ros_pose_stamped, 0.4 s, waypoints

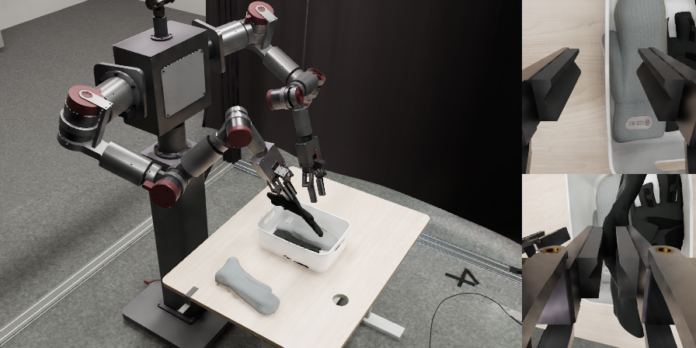R 461 -31 236, 29 39 -87, -8 -90 -43, 9. L 479 123 141, 34 -11 -93, -1 -99 12, 43. Camera 1203 -1302 1317, -46 69 -56, 83 56 0
right_pose: {position: {x: 0.4609, y: -0.0311, z: 0.2358}, orientation: {x: -0.966, y: 0.069, z: -0.134, w: 0.212}}
right_gripper: {position: 0.0088}
left_pose: {position: {x: 0.4790, y: 0.1228, z: 0.1411}, orientation: {x: 0.983, y: 0.006, z: 0.174, w: 0.059}}
left_gripper: {position: 0.0432}

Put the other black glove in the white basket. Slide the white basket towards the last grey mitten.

right_pose: {position: {x: 0.4592, y: 0.0470, z: 0.2215}, orientation: {x: -0.965, y: 0.063, z: -0.138, w: 0.214}}
right_gripper: {position: 0.0000}
left_pose: {position: {x: 0.4447, y: 0.2089, z: 0.1890}, orientation: {x: 0.981, y: 0.015, z: 0.163, w: 0.105}}
left_gripper: {position: 0.0436}
